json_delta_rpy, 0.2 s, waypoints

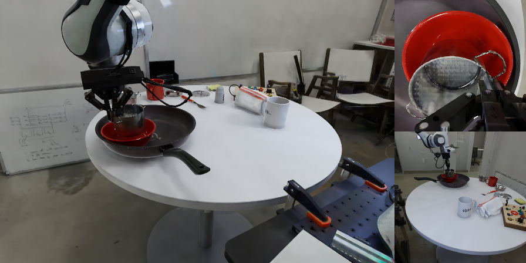R 643 340 105, 16 -4 -99, 13 99 -2, 4. Camera -36 470 399, 76 -46 -46, -51 -86 2

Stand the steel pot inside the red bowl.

{"arm": {"position": {"x": 2.3, "y": 4.3, "z": -18.5}, "rotation": {"roll": 1.2, "pitch": -0.3, "yaw": -1.0}, "grip": 0.00}}
